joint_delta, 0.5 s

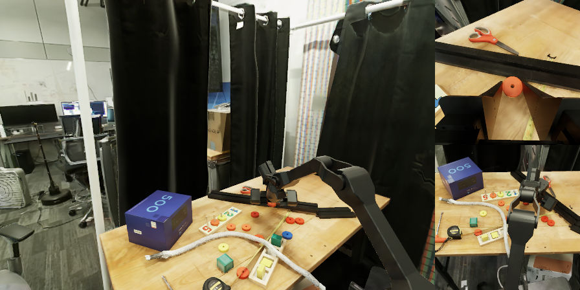R joints -22 133 97 -15 20 23, 517 -269 51, 43 -55 -72, -78 -62 0, 33. Camera 51 474 541, 71 -65 -25, -68 -73 -3

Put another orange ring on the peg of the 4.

R593430442523371347493
